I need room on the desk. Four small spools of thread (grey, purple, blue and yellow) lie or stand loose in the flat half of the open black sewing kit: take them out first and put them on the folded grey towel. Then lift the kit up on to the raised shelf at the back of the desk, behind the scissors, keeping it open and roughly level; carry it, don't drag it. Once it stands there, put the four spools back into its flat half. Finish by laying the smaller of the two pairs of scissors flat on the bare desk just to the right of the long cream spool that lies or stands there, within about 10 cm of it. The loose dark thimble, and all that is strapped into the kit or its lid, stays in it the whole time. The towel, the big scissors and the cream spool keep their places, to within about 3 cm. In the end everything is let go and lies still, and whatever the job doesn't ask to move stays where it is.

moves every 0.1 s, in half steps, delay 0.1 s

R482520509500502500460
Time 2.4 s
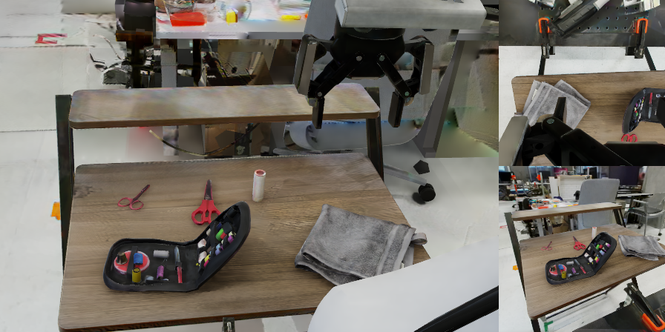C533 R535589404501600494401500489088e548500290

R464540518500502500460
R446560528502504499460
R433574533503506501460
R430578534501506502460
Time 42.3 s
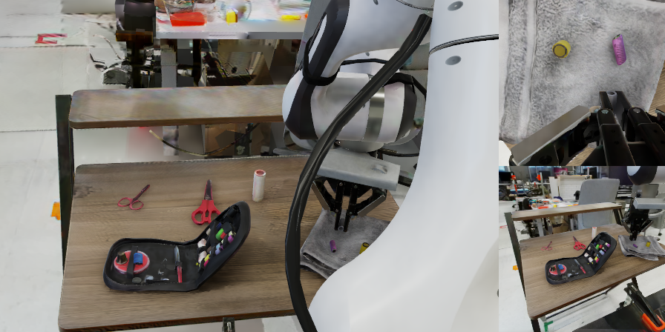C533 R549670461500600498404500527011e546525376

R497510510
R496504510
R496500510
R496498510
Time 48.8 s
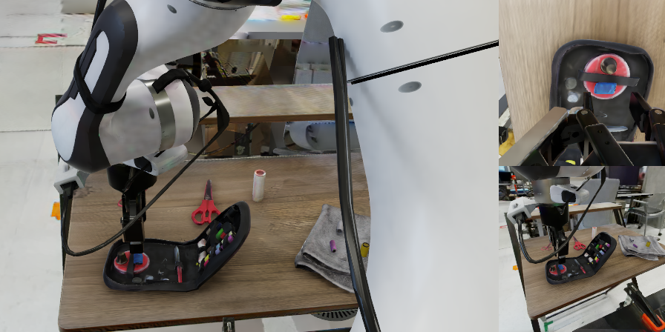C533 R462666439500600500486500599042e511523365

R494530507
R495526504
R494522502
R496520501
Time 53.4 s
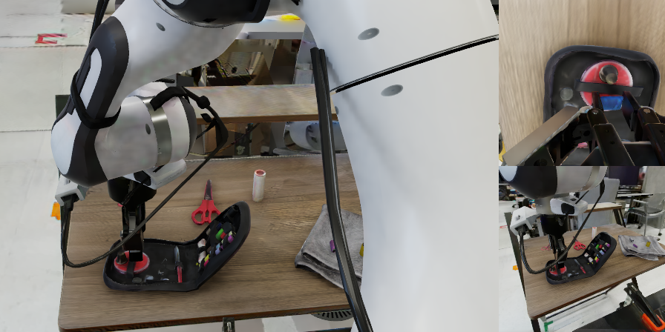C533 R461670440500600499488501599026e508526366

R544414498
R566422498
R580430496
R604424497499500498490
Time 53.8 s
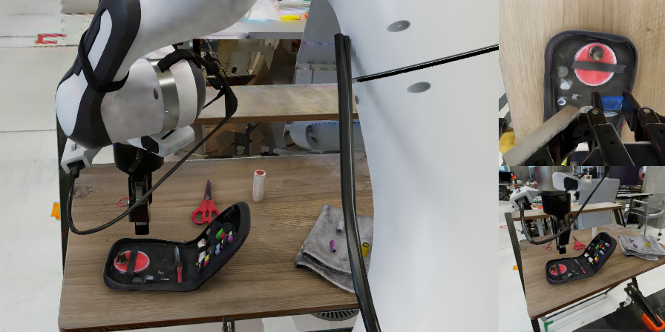C533 R467657443500600499489500599026e514519362

R620416500
R634408503500502500490
R641404502
R630422498
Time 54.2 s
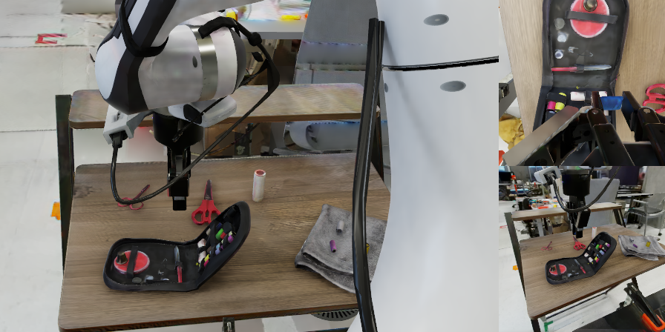C533 R481647446500600499490501599026e521513359

R618442494500502500490
R605462493
R573478488
R570494492
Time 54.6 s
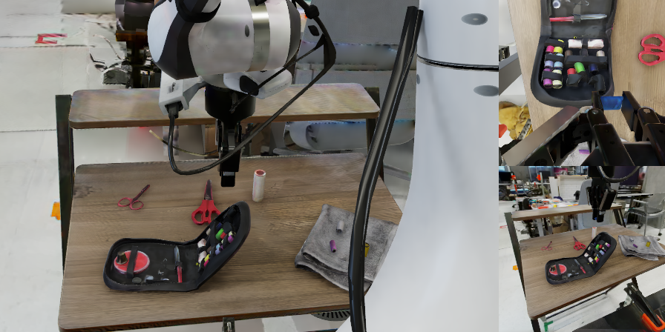C533 R499638449500600500491500600026e529508354

R576502496
R588508500
R573506499
R574514503503502501490
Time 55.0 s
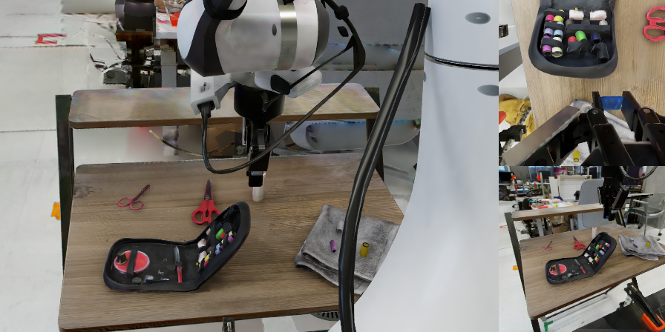C533 R510639450501600499491501600026e532508354

R571522506
R578532508
R562530510
R566538515
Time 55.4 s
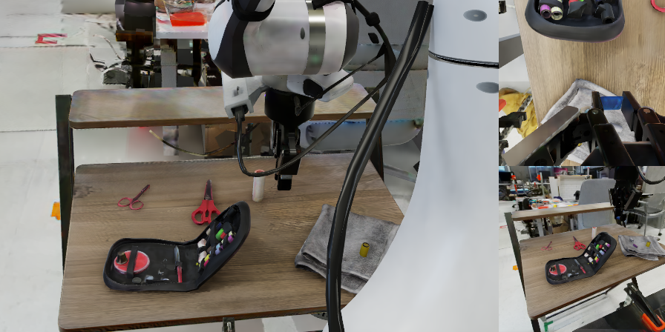C533 R521641450501600498492502600026e534508355

R568544518
R577550521504502500490
R564542520
R567542523
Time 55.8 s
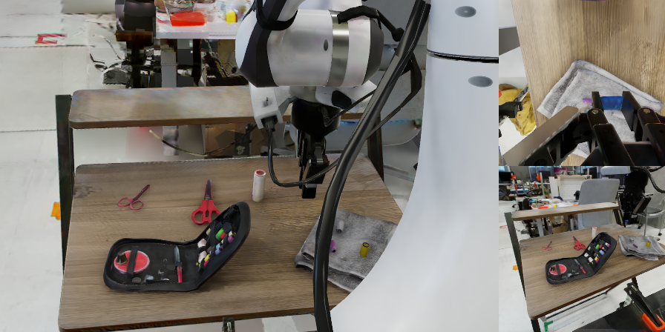C533 R532645451500600497493503600026e536509358

R569542527
R577546532506502500490
R564540531506502500490
R568542531
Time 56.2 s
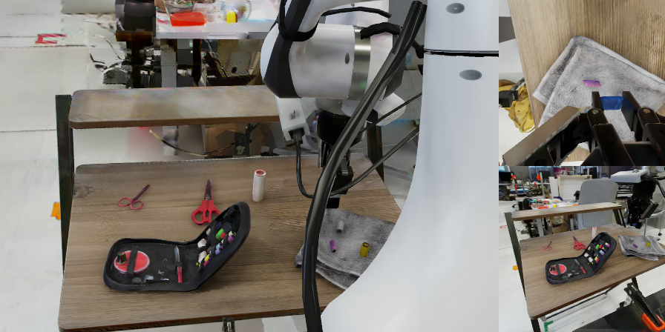C533 R543651453500600497494503600026e538512362

R572544534
R571542532
R571548532
R566552532
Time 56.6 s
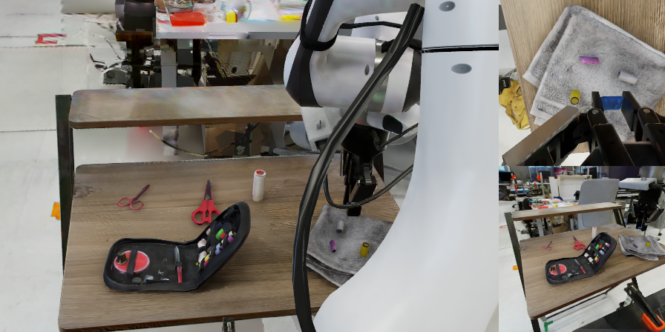C533 R552655454500600497494503600026e541515366

R548542528
R534548525
R524548523
R518548523
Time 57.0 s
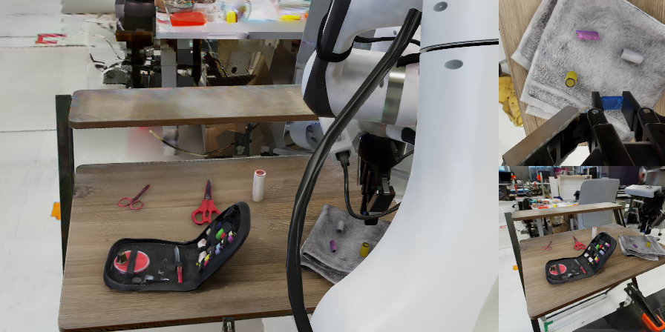C533 R559661456500600497494503600026e543518370

R515542522
R512538519
R509534518
R506530515
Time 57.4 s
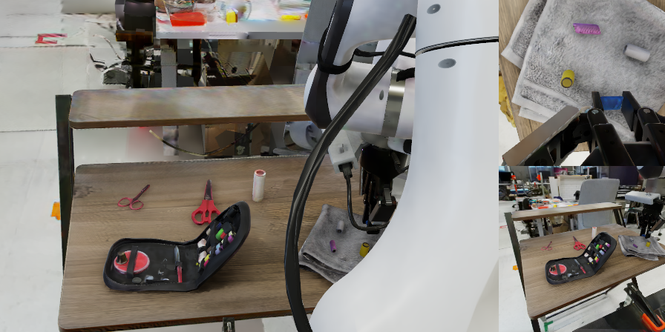C533 R560666456500600497494503600026e543521373

R503530514
R503528514
R505528513
R505522513
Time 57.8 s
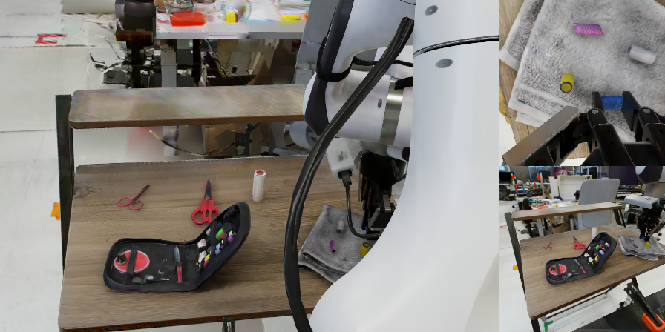C533 R560669456500600497494503600026e543523375

R506518515
R506512515
R504510516506502500490
R504508516
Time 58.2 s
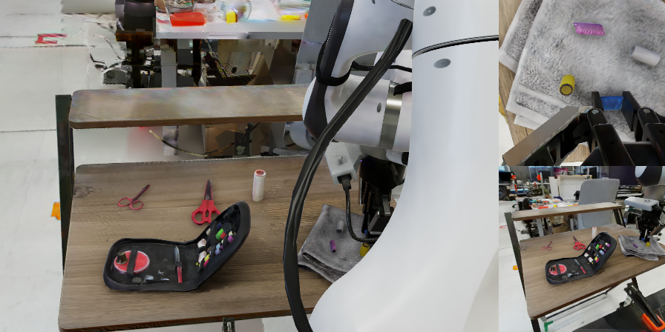C533 R561670456500600497494503600026e543524376

R503508514
R504508511
R503508507
R501504504
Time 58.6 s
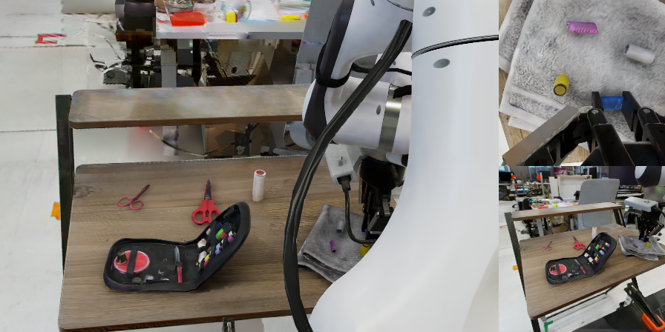C533 R561671457500600499495501600026e543524376

hold
hold
hold
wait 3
R499498498500500500518
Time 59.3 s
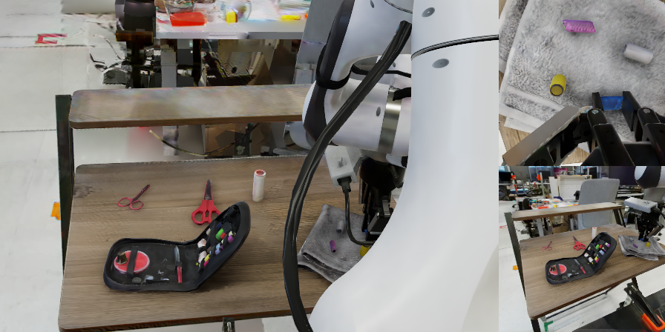C533 R561672458500600500495500600026e543525376

R499498498500500500518
R499500498500500500518
R499500498500500500511
hold
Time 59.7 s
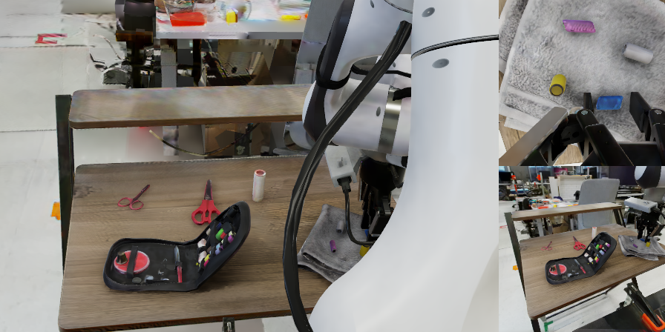C533 R561672458500600500495500600043e543525376

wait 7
R499476498
R499454498
R488432498
R478416494
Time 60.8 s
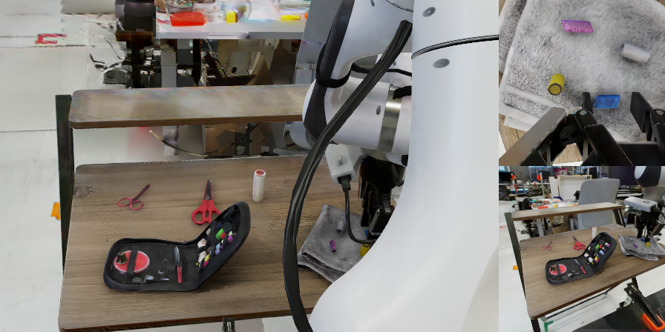C533 R561670459500600501495499600044e543524376

R459416484494500500500
R445422475491502499500
R431430472488504498500
R423438468490506496500
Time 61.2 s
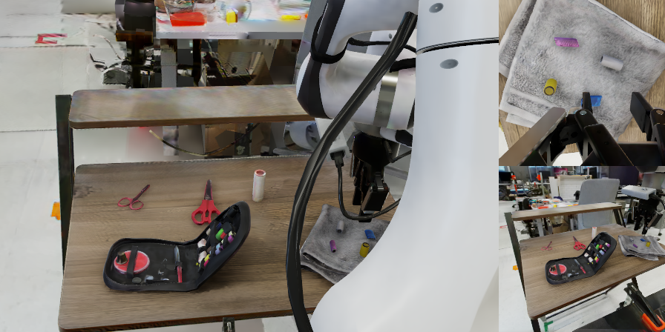C533 R555660461498600502494498600044e542519371

R424444470490506496500
R424446470490506496500
R425446469490506496500
R425444469489506494500
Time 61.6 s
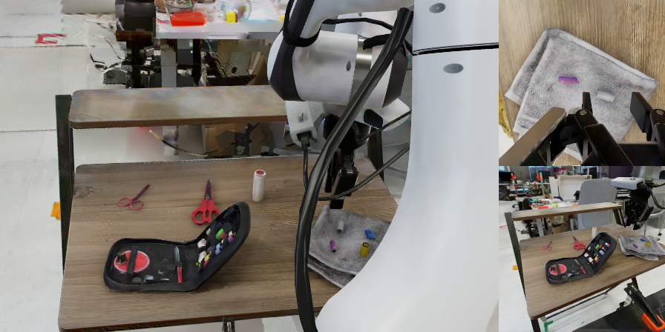C533 R540653460497600500495500600044e537516367

R448454473489506494500
R445452475491506493500
R444450477491508495500
R434446481491508495500
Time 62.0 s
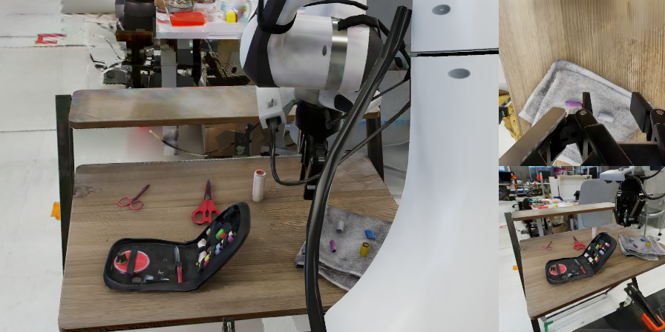C533 R530648458498600498495502600044e535513364

R447454485491506495500
R440454485491506493500
R437456486491506493500
R426454486491508493500
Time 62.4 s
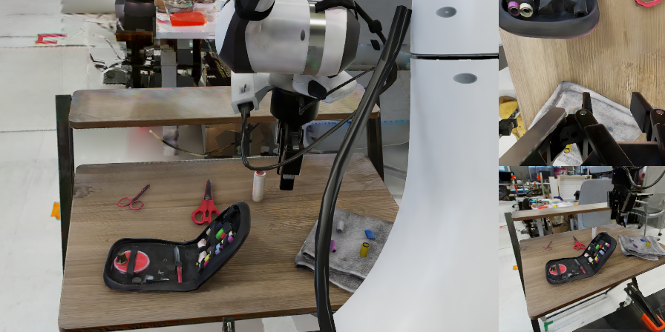C533 R520643457497600496496504600044e532512361

R442460489491506493500
R437470488491506493493
R435478489491506493493
R425486491491508493495
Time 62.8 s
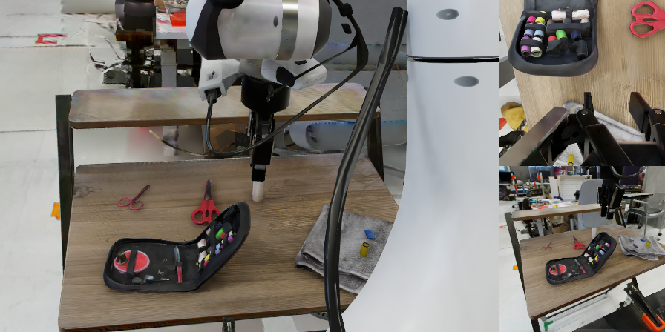C533 R507639456497600494497506600036e529512360

R439490494493508492500
R437508499493508492500
R436522502492506490500
R428536503490508491500
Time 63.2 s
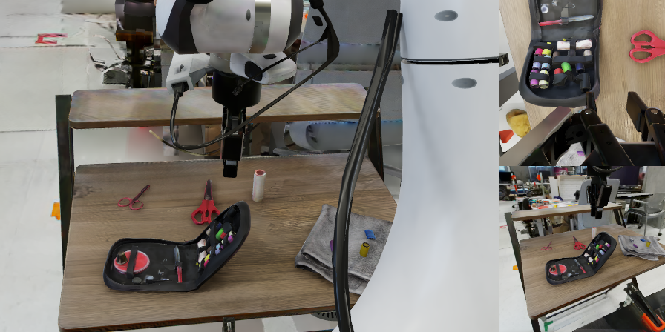C533 R497638455496600493499507600036e527513360

R442532506490506491500
R440540506491506493500
R441548508491508493500
R435556509491508493500
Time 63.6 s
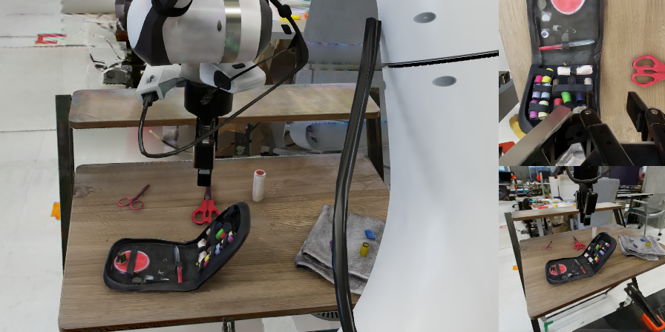C533 R487643455497600491499509600036e522517363

R445546509493508494500
R441550508493508494500
R437554510493508494500
R448544510493508494500
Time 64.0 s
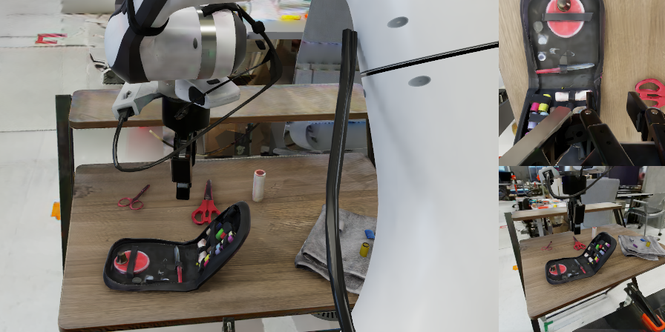C533 R479651455498599489500511599036e518522368

R452552508493508494500
R457558506493508494500
R467566504494508496500
R475570503496508495500
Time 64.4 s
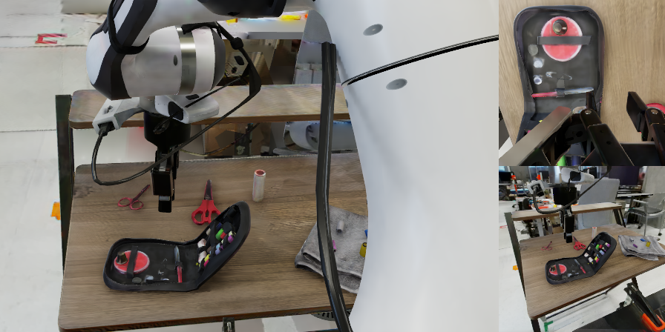C533 R472658455498599487501513599036e514528371

R485554506498506494500
R492550507499506496500
R494542507501506497500
R496540506501506497500
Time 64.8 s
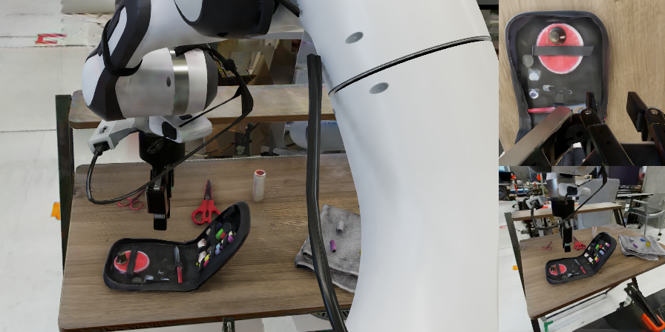C533 R470667454499599485502515599036e511533374

R498534505
R497530503
R497526503
R496524501
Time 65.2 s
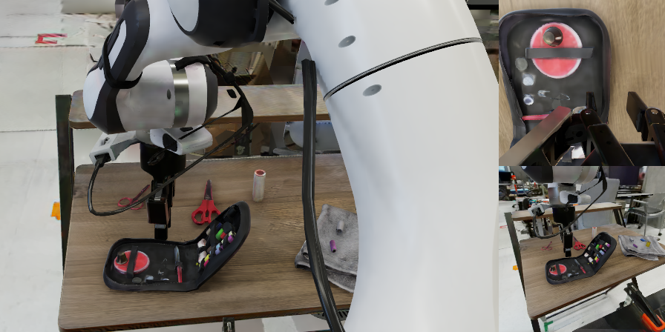C533 R471672453499599485502515599036e510535375

R498522501
R500524500
R499522498
R500518500
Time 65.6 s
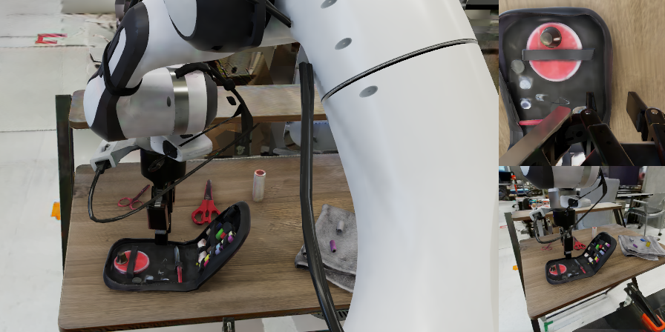C533 R471674453499599485503515599036e510536376

R498512501
R498506501
R498504501
R498504501
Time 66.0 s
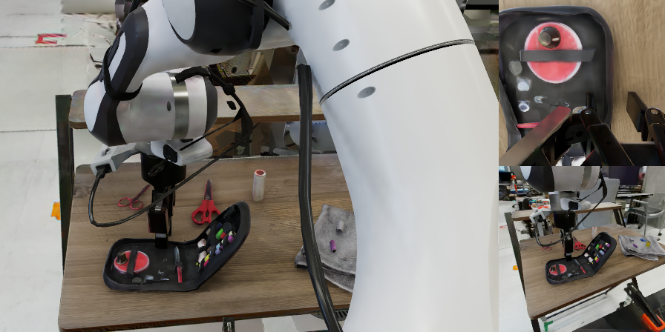C533 R471675453499599485503515599036e510537376

R498504501
R498504501
R498504501
hold
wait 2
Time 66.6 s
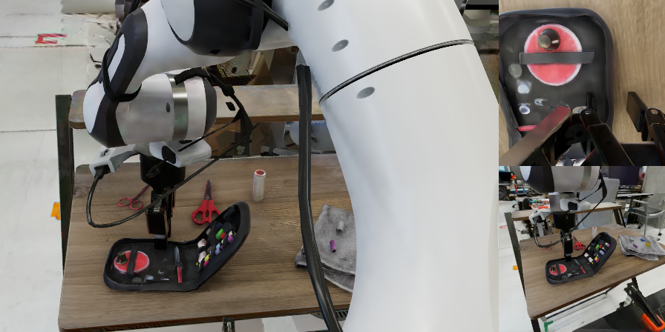C533 R470676453499599485504515599036e510537376

R501500504
R502498506
R502498506
R503500503
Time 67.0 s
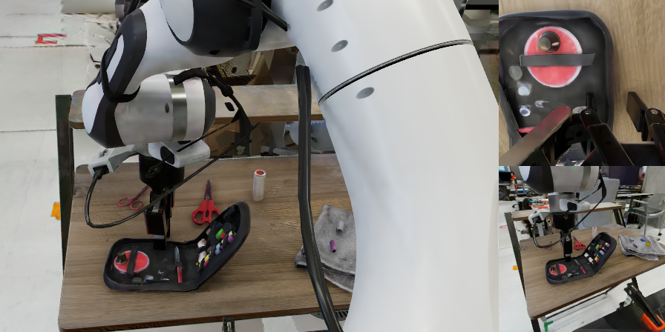C533 R470676453499599486505514599036e509538376

R503500503
hold
hold
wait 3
R501500497499498498463
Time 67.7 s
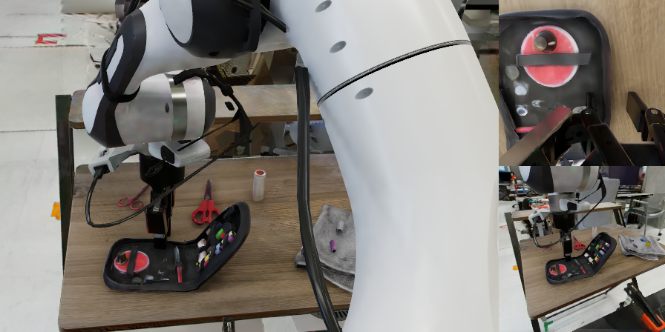C533 R470676453499599486505514599036e509538376

R501500497499500498463
R501500497499500498467
R502500499500500500476
R504498499500500500486
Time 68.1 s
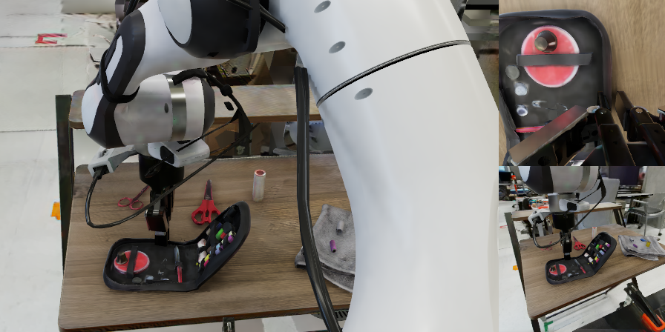C533 R470676453499599486504514599012e509538376

R504498499500500500490
R504498499500500500491
R502498499500500500491
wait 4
R502474499
R502450499
R503428501498496501491
R502412499498490501491
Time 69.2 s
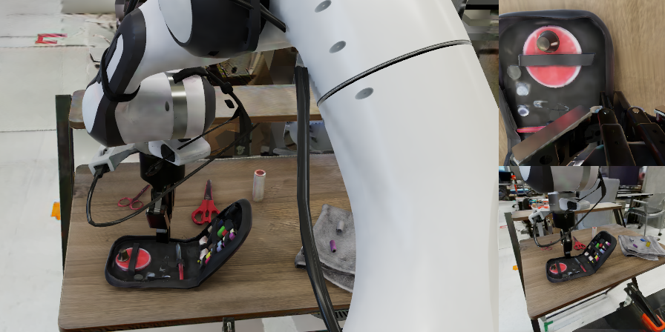C533 R471673454500599487504513599010e510536376

R502414499498474501491
R502422499496460501491
R502434499496450501491
R503442501496444501491
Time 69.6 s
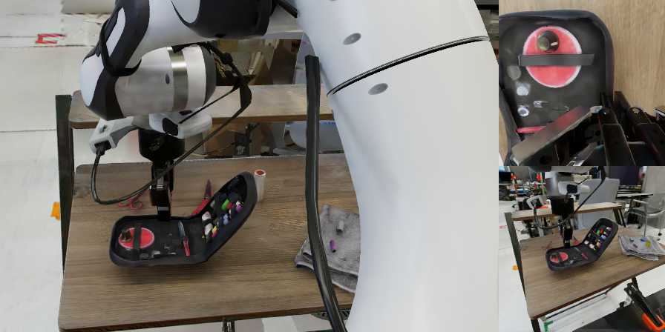C533 R471664456502599487493513599010e511532374

R501446504495442504491
R500446506495440504491
R498444507495440504491
R499442509495440504491
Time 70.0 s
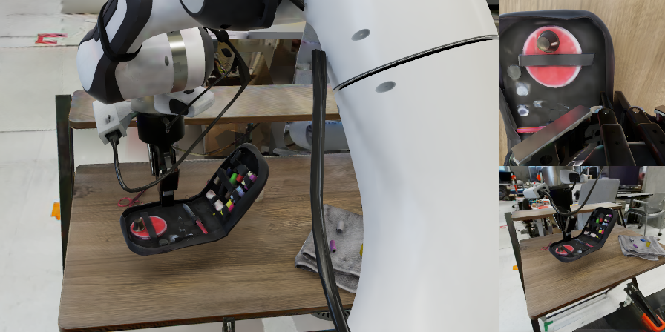C533 R473657458507599488467513594010e512530372

R498442507495440504491
R498442507495440504491
R499444509495440504491
R500444511495440504491
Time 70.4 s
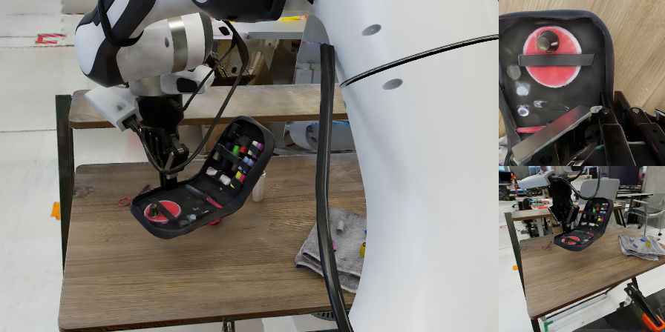C533 R474651460510599490443514581009e514529372

R501446513494440502491
R501446514494440502491
R502448516494440502491
R501450519495438504491
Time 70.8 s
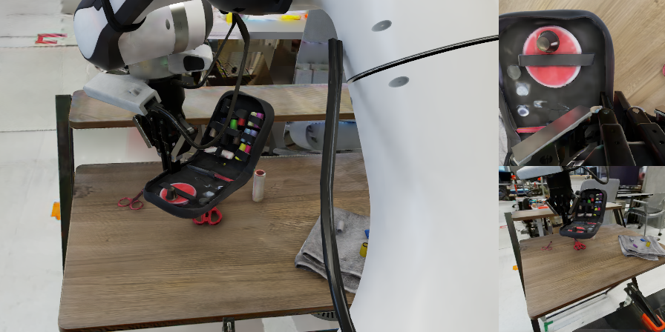C533 R475644464513599493423514562009e515527372

R502454521495438504491
R503456523495438504491
R504458526494440502491
R505460528494440502491
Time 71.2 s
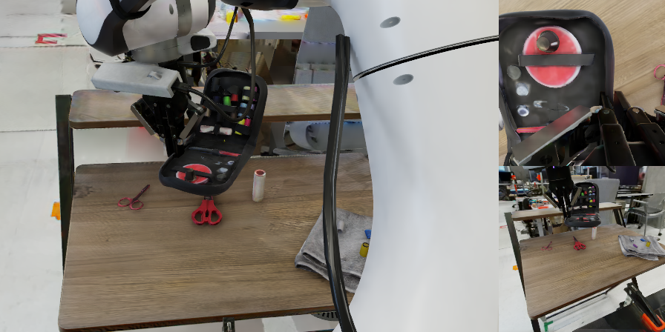C533 R476639468514599496409515538009e517527372

R504464531494440502491
R502468533496438501491
R502474538496438501491
R503478540496438501491
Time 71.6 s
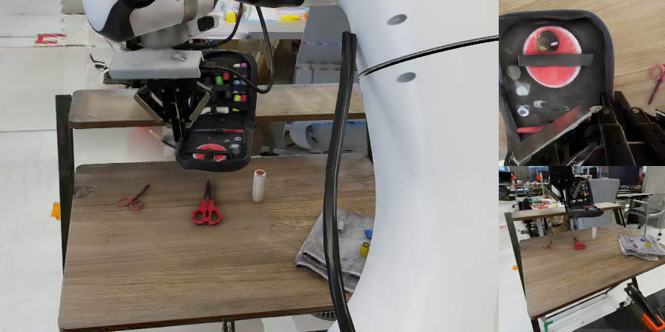C533 R479634473515599500402515511009e519527373

R502484542495438504491
R501488545495438504491
R500494549495438504491
R499496552496438501491
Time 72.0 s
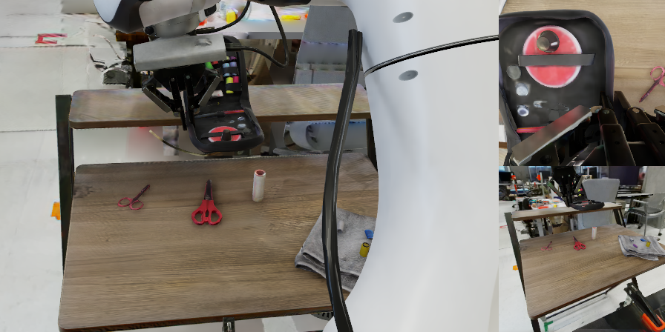C533 R481631479515599503403515483009e521528374

R497500553497438503491
R495502553497438503491
R495502553497438503491
R495502558500438504491
